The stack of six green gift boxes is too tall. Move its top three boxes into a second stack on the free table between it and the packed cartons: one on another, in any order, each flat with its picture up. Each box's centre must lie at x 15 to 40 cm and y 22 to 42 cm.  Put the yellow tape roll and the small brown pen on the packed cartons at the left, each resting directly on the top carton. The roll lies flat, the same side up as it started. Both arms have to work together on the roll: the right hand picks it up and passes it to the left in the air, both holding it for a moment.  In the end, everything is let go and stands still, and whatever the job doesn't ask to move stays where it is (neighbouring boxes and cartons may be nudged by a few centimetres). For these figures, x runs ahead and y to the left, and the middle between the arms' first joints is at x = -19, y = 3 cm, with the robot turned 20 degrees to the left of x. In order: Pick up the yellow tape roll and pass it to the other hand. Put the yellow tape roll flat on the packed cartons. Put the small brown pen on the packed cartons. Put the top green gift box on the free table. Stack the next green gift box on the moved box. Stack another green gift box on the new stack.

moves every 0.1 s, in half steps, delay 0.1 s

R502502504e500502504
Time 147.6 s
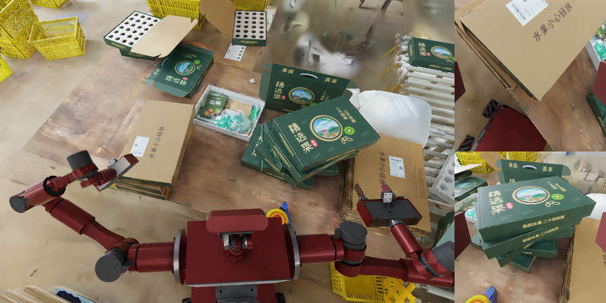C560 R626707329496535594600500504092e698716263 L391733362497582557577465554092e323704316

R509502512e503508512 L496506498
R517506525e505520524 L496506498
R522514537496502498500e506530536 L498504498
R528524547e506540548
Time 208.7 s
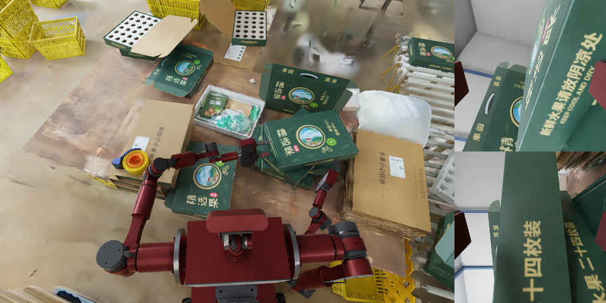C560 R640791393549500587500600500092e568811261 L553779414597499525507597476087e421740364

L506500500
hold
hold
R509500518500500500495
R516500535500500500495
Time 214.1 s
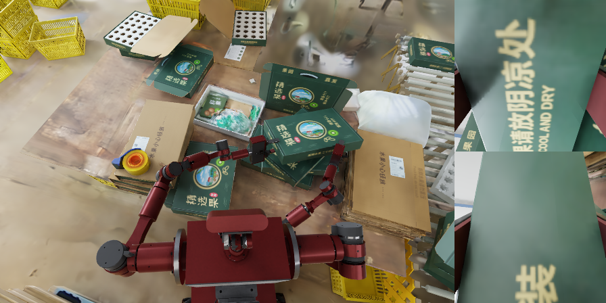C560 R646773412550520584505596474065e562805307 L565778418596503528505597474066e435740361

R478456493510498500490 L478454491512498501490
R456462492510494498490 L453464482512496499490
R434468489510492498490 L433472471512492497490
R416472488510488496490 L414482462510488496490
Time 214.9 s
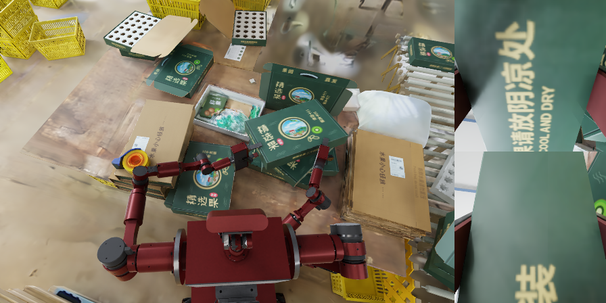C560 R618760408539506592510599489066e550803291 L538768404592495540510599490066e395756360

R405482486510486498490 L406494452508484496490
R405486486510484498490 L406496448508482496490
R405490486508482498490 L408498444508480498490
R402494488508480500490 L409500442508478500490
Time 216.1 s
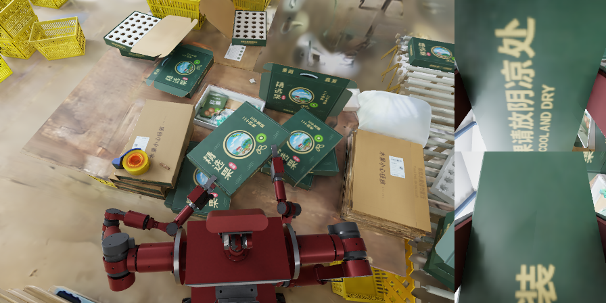C560 R554760401494492599509599509066e556806259 L484769364564488575508599509066e359789322

R428536495500478504490 L461534438500478506490e514560407
R438540495500480504490 L470534445500480506490e518552411
R446544496498482502490 L478536449498480504490
R452548496496482502490 L486540453498480504490
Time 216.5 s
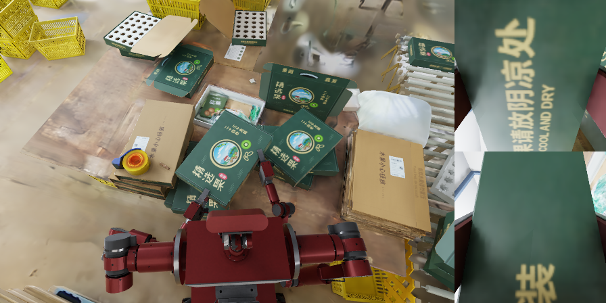C560 R536771400475493597504600509066e569812259 L474778349549490587504600509066e364803301

R456552496496480502490 L490542456498482504490
R456560498496480502490 L494548454496480504490
R456568498494480504490 L498554454494480504490
R456570498492480502490 L500554456494480504490
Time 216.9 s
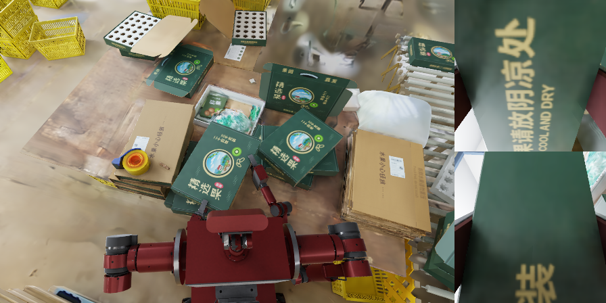C560 R527782399462496593503600506066e580817262 L472787341537494593503600506066e371810289

R456570498494480502490 L500552458494480504490e545524426
R462558498496484504490 L500544464496484506490e535516436
R470546499496486502490 L499536472498486504490
R482532499498492500490 L501528484500492504490
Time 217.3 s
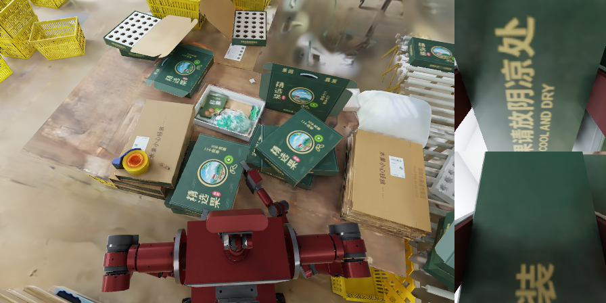C560 R516799398448501585501600500066e595820270 L471800331522500598501600500066e379815274

R490522500e514502509 L500520492500496504490
R494518502 L498518498
R498518502 L498520500
R498518502 L498520500
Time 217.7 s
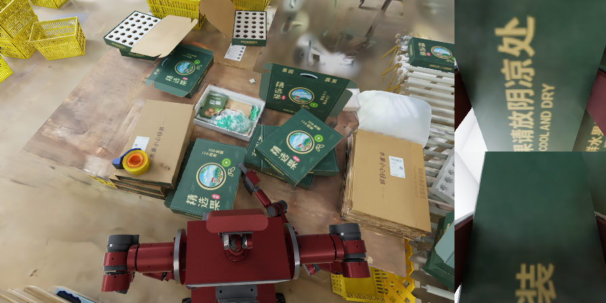C560 R514805398446501584501600499066e599821273 L471805330518501598501600499066e381816272

R498518502 L498520500
R500510500 L500510500
hold
hold
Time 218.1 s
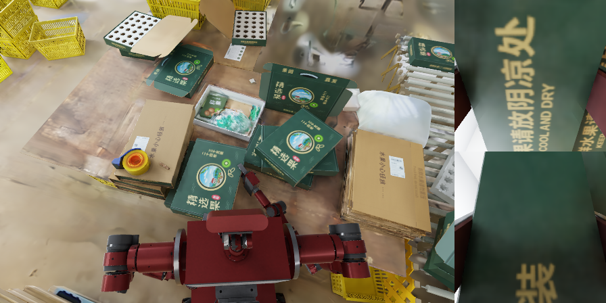C560 R514808398446500584500600500066e601821274 L471808330518500598499600500066e381815272

hold
R500498500500498500519 L500500498500500500521
R500498500500498500519 L500500500500500500521
R500498500500500500510 L500500500500500500512
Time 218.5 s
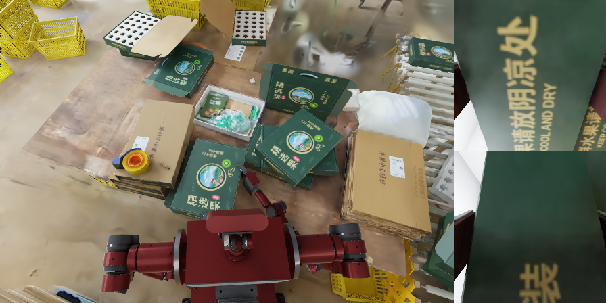C560 R514807398446500584500600500079e602821275 L471808330518500598499600500081e381815272

hold
hold
hold
R500502500500500500507
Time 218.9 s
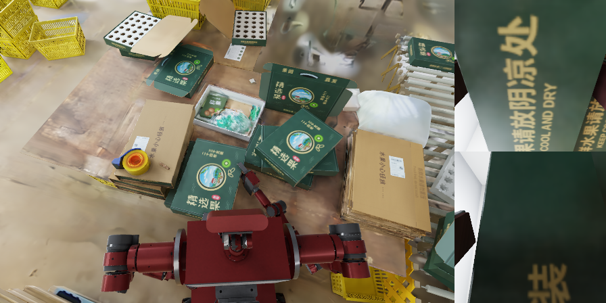C560 R514807398446500584499600500085e601821275 L471808330518500598499600500087e381815272

R500502500500500500507
R509500486 L495500476
R517502473 L490500450
R526504459 L490502448
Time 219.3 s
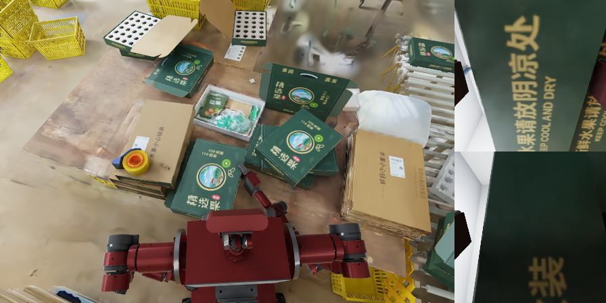C560 R515807396446500584499600500091e603821273 L470807327518499598500600501087e381815270

R532502451 L492500454
R526502461 L495500474
R517502473 L498502494
R509502486
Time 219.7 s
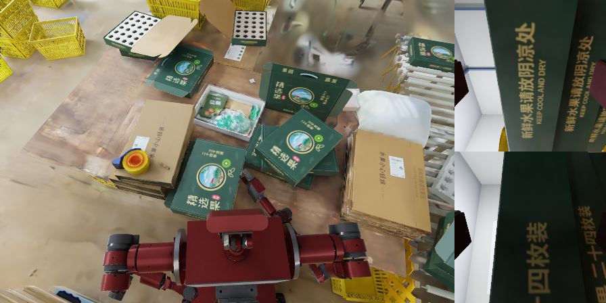C560 R520807388446500584500600500091e609820265 L469808319518500598500600500087e380815265

R504502498
hold
hold
hold
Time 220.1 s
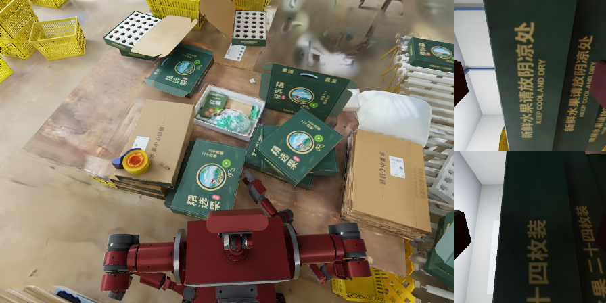C560 R521807387446500584500600500092e610820264 L469808319518500598500600500087e380815265

hold
hold
hold
hold
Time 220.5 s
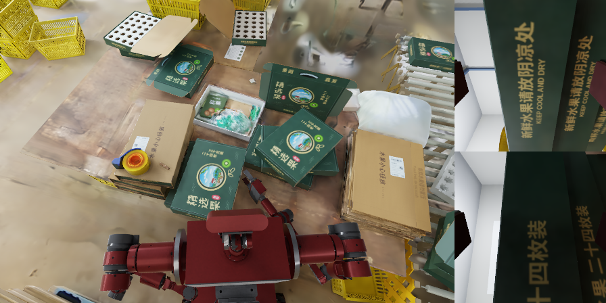C560 R521807387446500584500600500092e610820264 L469808319518500598500600500087e380815265

hold
hold
hold
hold
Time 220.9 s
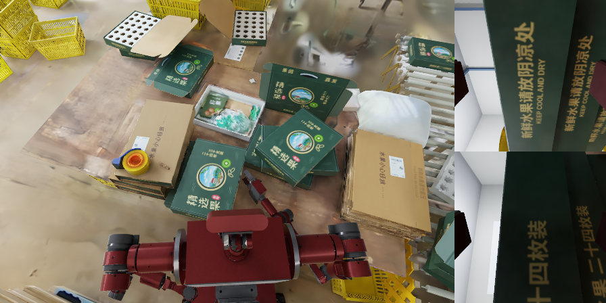C560 R521807387446500584500600500092e610820264 L469808319518500598500600500087e380815265

hold
hold
hold
hold
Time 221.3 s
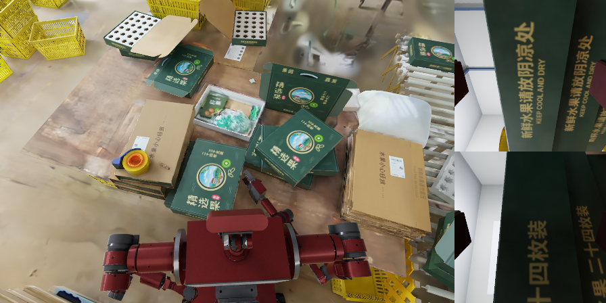C560 R521807387446500584500600500092e610820264 L469808319518500598500600500087e380815265

done
